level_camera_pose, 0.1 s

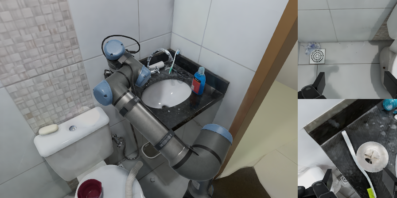R -138 597 787, -5 85 52, 100 6 0, 76. L -580 771 186, -29 88 38, 80 0 60, 88. Camera 701, 0 68 74, 100 -1 0
R465649447495585552600506500076 L355693296471588538580500560088

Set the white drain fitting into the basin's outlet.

R472646452504587549600500491076
